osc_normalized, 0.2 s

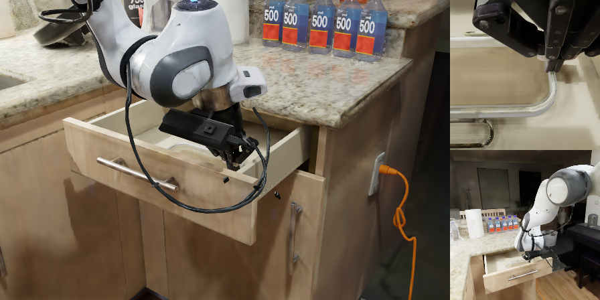R 681 58 -109, 31 -3 -95, -9 -100 0, 3. Camera -39 -345 328, 78 46 -43, 51 -86 0

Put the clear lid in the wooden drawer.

[0.003, 0.001, -0.001, 0.000, 0.000, 0.000, 0.99]
